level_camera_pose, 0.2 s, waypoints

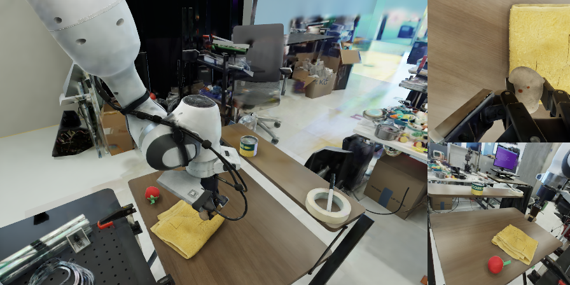R -22 531 497, 2 100 6, -79 -2 62, 33. Camera 649, 0 52 85, 100 0 0
R495633374502600506421498562033

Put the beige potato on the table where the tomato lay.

R490639356501600503425499566000
